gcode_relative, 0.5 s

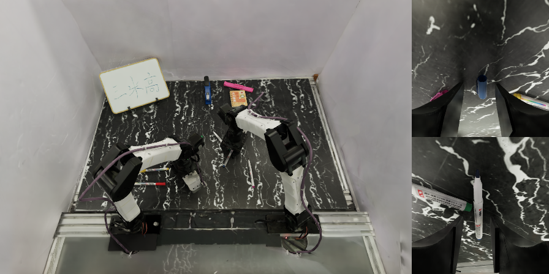R 303 -78 15, 1 0 -100, -46 -89 0, 36. L 233 133 13, -1 1 -100, -57 82 1, 40. Camera -170 0 954, 51 3 -86, 0 -100 -3

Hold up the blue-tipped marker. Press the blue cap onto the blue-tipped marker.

T1 G91 G1 X0.5 Y-0.3 Z0.6 A0.1 B0.0 C0.1 S0.0
T2 G91 G1 X0.9 Y-1.2 Z0.2 A0.3 B0.0 C-0.5 S0.0
